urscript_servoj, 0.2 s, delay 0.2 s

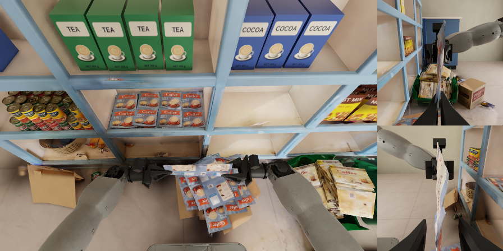R joints 6 -28 17 88 -25 15 75, 408 -91 150, 1 100 0, 100 -1 0, 35. L joints -3 33 -23 -81 41 -25 79, 405 118 148, 0 -99 17, -100 0 0, 3. Torso joints -428. Base. Camera 159 58 833, 56 -2 -83, -1 -100 2
servoj([0.1027, -0.4868, 0.2913, 1.5390, -0.4388, 0.2656, 1.3098]) # right
rq_move(156) # right
servoj([-0.0484, 0.5676, -0.4032, -1.4098, 0.7173, -0.4404, 1.3832]) # left
rq_move(247) # left
set_torso([-0.428])
set_base([0.000, 0.000, 0.0000])

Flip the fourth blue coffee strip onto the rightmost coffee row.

servoj([0.1023, -0.5006, 0.2759, 1.5312, -0.4689, 0.2758, 1.3466]) # right
rq_move(152) # right
servoj([-0.0522, 0.5676, -0.3939, -1.4183, 0.6995, -0.4632, 1.3547]) # left
rq_move(255) # left
set_base([0.000, 0.000, -0.0002])
